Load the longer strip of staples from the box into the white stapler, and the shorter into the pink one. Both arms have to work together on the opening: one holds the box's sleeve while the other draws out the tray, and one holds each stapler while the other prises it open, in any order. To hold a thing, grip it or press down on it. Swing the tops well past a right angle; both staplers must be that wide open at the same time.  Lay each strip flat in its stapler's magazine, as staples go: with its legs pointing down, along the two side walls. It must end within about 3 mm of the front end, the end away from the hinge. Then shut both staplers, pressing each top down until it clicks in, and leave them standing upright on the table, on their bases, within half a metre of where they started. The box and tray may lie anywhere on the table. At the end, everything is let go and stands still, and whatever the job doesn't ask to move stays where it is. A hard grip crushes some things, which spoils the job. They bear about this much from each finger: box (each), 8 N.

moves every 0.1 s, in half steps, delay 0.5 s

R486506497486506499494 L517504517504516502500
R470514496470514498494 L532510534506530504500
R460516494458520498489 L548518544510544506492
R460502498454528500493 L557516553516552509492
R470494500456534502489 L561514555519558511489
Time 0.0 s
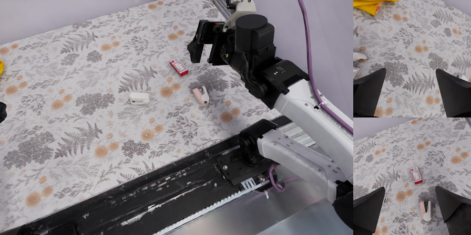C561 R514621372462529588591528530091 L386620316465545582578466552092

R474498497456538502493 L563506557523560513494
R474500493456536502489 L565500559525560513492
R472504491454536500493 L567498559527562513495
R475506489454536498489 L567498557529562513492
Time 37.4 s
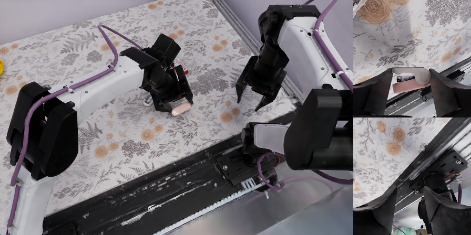C561 R546645339500600502586501450049 L498662349535590524587459527066

L452512458449452511490
L454508456447452511490
L456508454445452509490
L456508454445452509490
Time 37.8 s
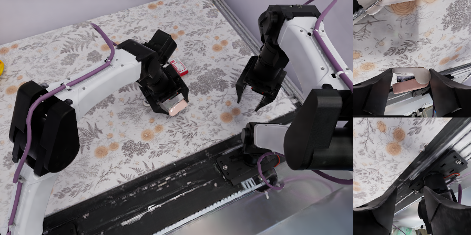C561 R546645339500600502586501450049 L494663348529594517581466548066

L458518454451460510490
L464524458460468508490
L474528463470480506490
L480530465476486505490
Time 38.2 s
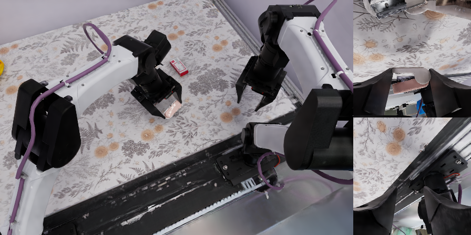C561 R546645339500600502586501450049 L490664346524597506570479568066

L478536465478492507490
L480538467478494507490
L481530473482494505490
L481532473482494505490
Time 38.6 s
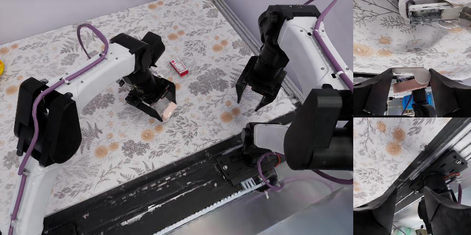C561 R546645339500600502586501450049 L487665344522597497558490581066

L481532473484494505490
L481530473482496505490
L481528471482496505490
L481522471482496505490
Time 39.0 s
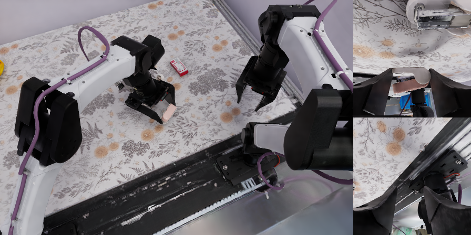C561 R546645339500600502586501450049 L486667343522597494556492582066

L481518473484496503490
L481516473484496503490
L481516471484496503490
L481512473486496505490
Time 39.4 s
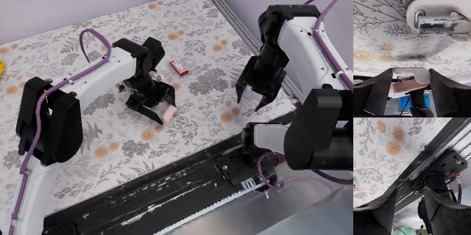C561 R546645339500600502586501450049 L486669343521597494556493583066

L485508481488496503490
L491500490492498502490
L494500492
L496500492
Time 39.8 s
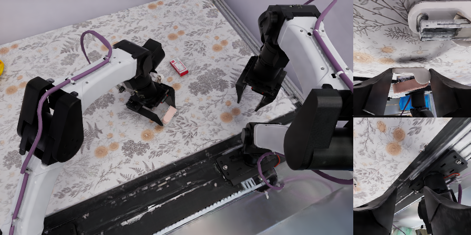C561 R546645339500600502586501450049 L486671343521597493556494583066

L500500496
hold
hold
hold
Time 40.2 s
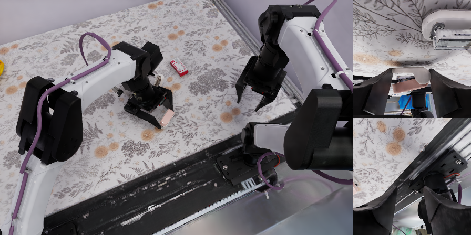C561 R546645339500600502586501450049 L484672341521597489554498584066

hold
hold
L502498502
L502498502502500500522
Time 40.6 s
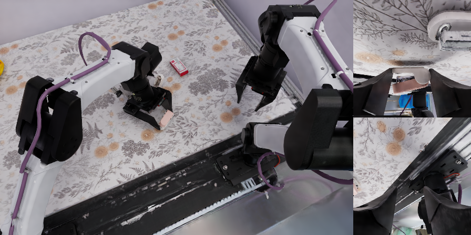C561 R546645339500600502586501450049 L484672340520597487554500584066

L502496502502500500522
L502496502502500500519
L502496502
L502498502
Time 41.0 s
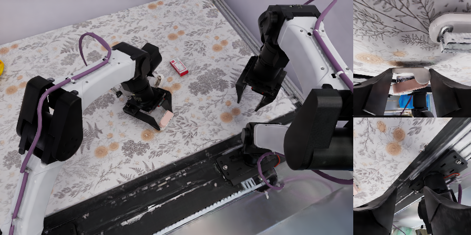C561 R546645339500600502586501450049 L484672340520597487554500584066

L502498504
L502498504
R492502502 L500474504
R482502501 L500450504
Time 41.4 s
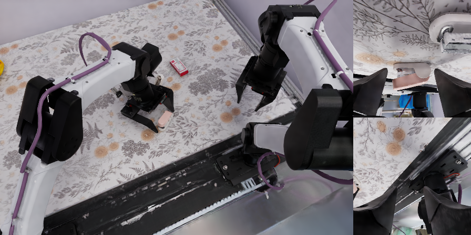C561 R546645339500600502586501450049 L484672340520597487554500584086

R474504501 L500428502
R468504500 L498418498
R464506502 L495424488506506504500
R458508504 L491434482512512507500
R452510506 L489450479524520509495
R448512507502504500500 L491450484537528512495
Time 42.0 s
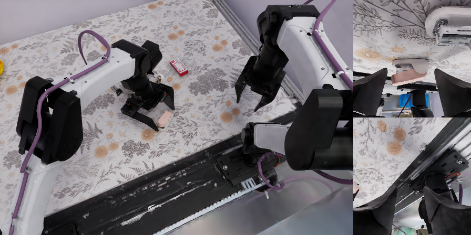C561 R545645339500600502586501450049 L484669341521597488554499584086

R445512509502506500500 L493456486547534512492
R443512511504506500500 L496462500556538511495
R443512511504508500500 L495472512560538509493
R441512513504508502500 L493478520560538509495
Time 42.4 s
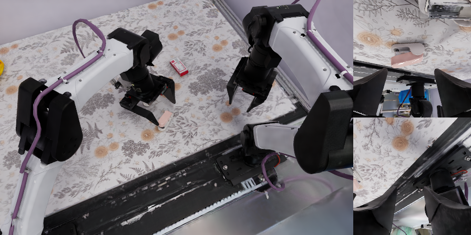C561 R538645338500600501588501452049 L485661341520597489555498583086

R441510515504510502500 L495480524562538509493
R439510515506508502500 L499476526564538509495
R437508515506508502500 L501474526564538509493
R435504517508508504500 L501470526566538509495
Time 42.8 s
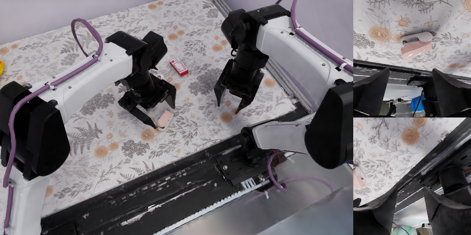C561 R531647337500600500588500453049 L484657335514599501566490575078

R433502521508508504500 L499470528566538509493
R431498523508508504500 L497470526566538509495
R427494524510506506500 L499468528566536509493
R427494526510506506500 L501468528568536507495
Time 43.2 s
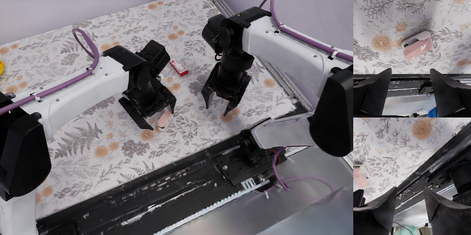C561 R523649337501600499588499453049 L483658334511598519578480559070

R427494524510506506500 L503466528568536507493
R427494522510506506500 L503464526568536507495
R425496520510504506500 L505460528570536506493
R425494520510504508500 L507458528570534506495
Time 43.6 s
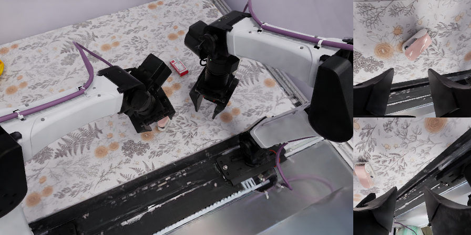C561 R516651336502600497588497452049 L482658332511592537588473539062

R425494520510504506500 L507456528570534506500
R425494520508504506500 L509452528570534506500
R425496520508504506500 L507452526570534504500
R425496518508504506500 L507450522570534504500
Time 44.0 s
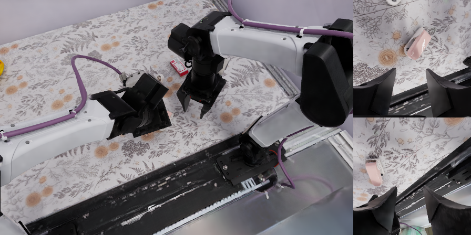C561 R506652337502600498587497452049 L481659330516581556595471514054

R433496517508504506500 L507446520572532502500
R437494515508502506500 L509442520572532502500
R445496515508502506500 L507442518572532500500
R449498515508502506500 L505440518572532500500
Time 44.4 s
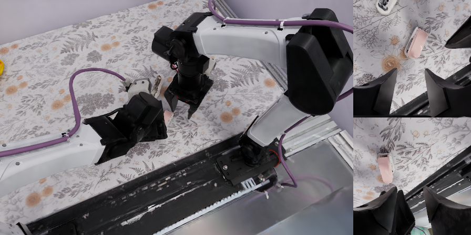C561 R499653337502600498587497451049 L480660329523570567597475493051

R459500514508502506500 L501456514570532498500
R465502514508502506500 L501470510566530497500
R471500515508500506500 L503480510554524495500
R475500513506500506500 L507486512542516494500
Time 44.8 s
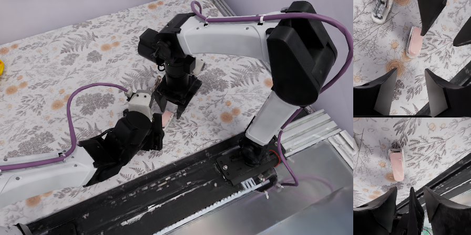C561 R492654338502600498587497451049 L479662327533556576594483472051

R479502511506500504500 L515474521533510490500
R482502509506500504500 L515468525529506487500
R484502509506498504500 L509476520523502489500
R486504507 L505480520518502491500
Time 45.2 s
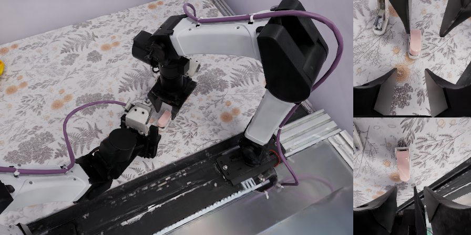C561 R488656338502600499586498450049 L477664327542540581590495456051

R486506505 L505482518516500491500
R488506505 L503478518516500491500
R490512503 L503472516516500491500
R492518504 L503466516516500491500
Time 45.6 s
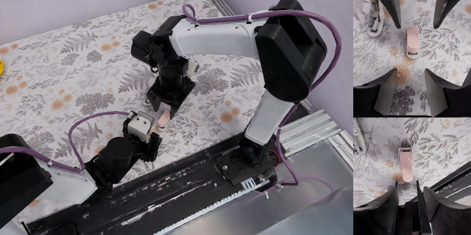C561 R487656339500600500586499449049 L478668327547534582587500451051

R494518502 L503462516516500491500
R496514502 L503466514514500493500
R494510502 L503468514514500493500
R494508502 L503470512512500493500
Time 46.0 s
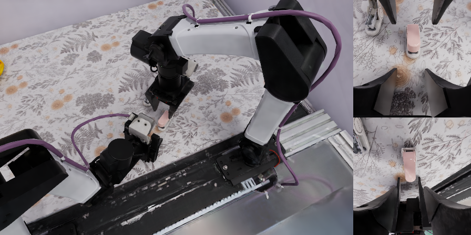C561 R486656339499600501586501449049 L478670328547533582587500450051

R494506502 L503474510510500495500
R496506502 L502484504508500496500
R496506500 L500490502
R498504502 L500496500
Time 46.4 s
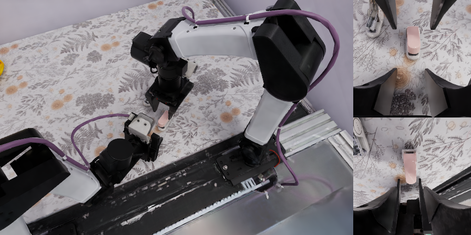C561 R486658339499600501586501449049 L478669329547531582587500450051

L498504498
R502502502 L496508496
R504502502 L496508496
L496508496
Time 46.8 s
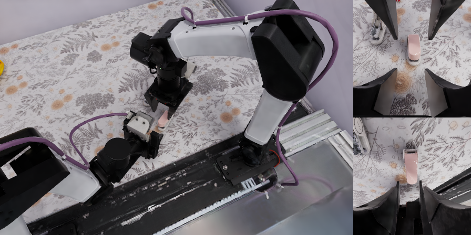C561 R485658339499600501587502450049 L479666330548525584587500450051

L498508496
L498508496
L498508496
L498506496
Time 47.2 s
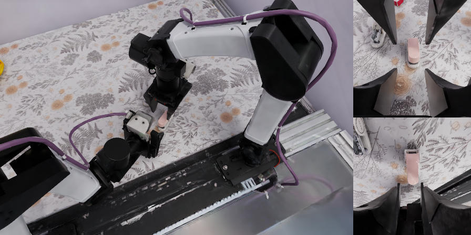C561 R485658339499600502587502451049 L479665330549524584587500450051

L498504498
L500502498
hold
hold
R504514502500496500500 L512508507498496500500
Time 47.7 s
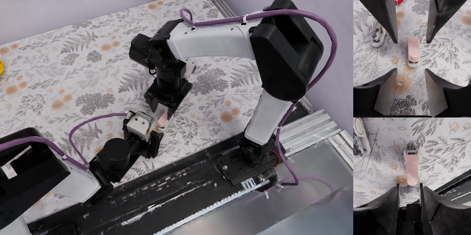C561 R485659339499600502587502451049 L479665330549524584587500450051

R508526504500494498500 L521514513498492500500
R510530504498492498500 L525516515498492500500
R506530506500492500500 L529508525500490498500
R500526508500494502500 L525496529502492494500
R498522508 L518494531502490492500
R498514510 L515494525500492494500
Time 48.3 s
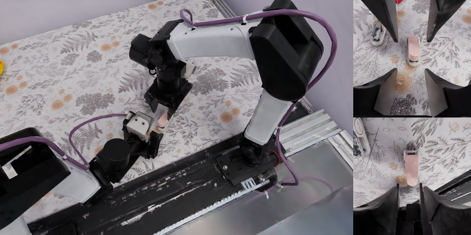C561 R486659339499600502587502451049 L479666330548525584587500450051

R498514508 L513494523500494494500
R498514506 L513494525500494494500
R498518506 L513496529500494494500
R498518504 L513498527500494494500
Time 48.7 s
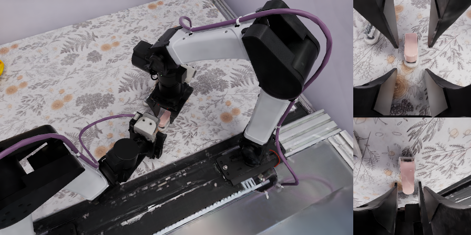C561 R487664339501600501588500453049 L481670332546527584587502452051

R498512504 L509498522500494496500
R498506504 L505498518500496496500
R498502504 L501498516500496496500
R500500504 L501498516
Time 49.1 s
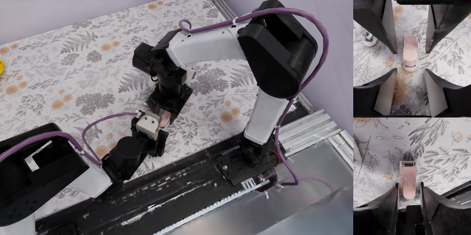C561 R487666339500600501588500453049 L483670333546527585588502452051

L501498514
L501498514
L501498512
L502498508
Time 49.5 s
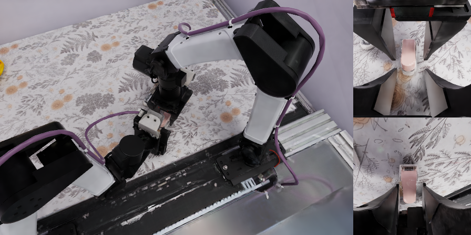C561 R487668339500600501588500453049 L484670334546526585588501452051

L502498504
hold
hold
R498500498500500500469 L500498500500498500461
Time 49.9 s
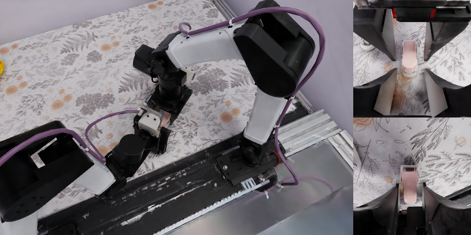C561 R487668340500600502589501454049 L484670335545525585588500453051

R498500498500500500469 L500498500500498500461
R498500498500500500477 L500498500500500500473
L502498498500500500486
L502498498500500500486
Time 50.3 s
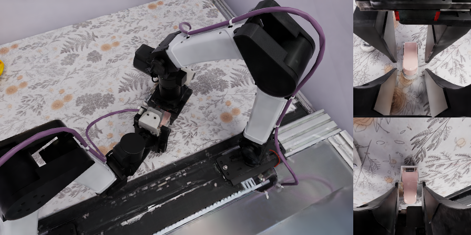C561 R487668340500600502589501454049 L484670336545525586589500454051

L500498498500500500486
R500500500500500500506
hold
hold
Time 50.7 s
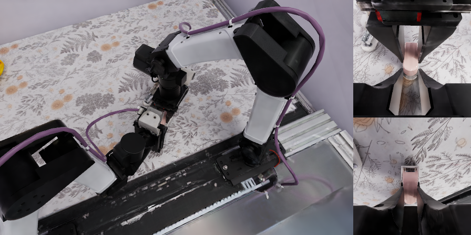C561 R487668340500600502589501454022 L484670336544525586589500454027

hold
R504492502488500505508
R506484506475500513500
R507478510463498518500
R509472514459496520500
R511470519461494520500
R513470523465492518500
R517470527477494515500
R518472533488494509500
R520476537500494504500 L496502498
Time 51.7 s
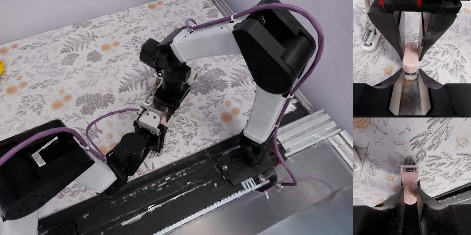C561 R487667341493599489588501452022 L484670336544525586589499454027

R518480537502494500500 L496502498
R518488537504494498500 L496502498
R520492539506494498500 L498502498
R520498539506496498500 L498502498
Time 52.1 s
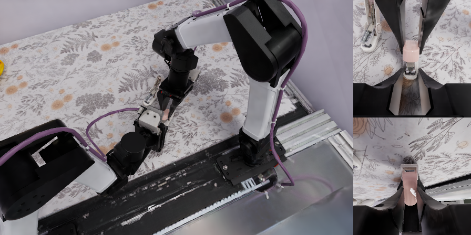C561 R488665342483594470588500452022 L485670337544525586589499455027

R520502539508496496500
R518504537508496496500
R516506535508494496500
R516510535510494497500
